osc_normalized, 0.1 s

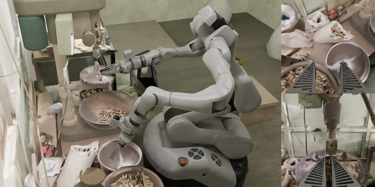R 575 -194 396, 97 20 -13, 20 -98 0, 15. L 529 365 272, 39 -18 -90, -42 -91 -1, 78. Camera 532 1568 1433, -9 -82 -56, -99 11 0

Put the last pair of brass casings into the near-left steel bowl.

[0.000, 0.000, 0.000, 0.000, 0.000, 0.000, 0.82, 0.000, 0.000, 0.000, 0.000, 0.000, 0.000, -0.34]
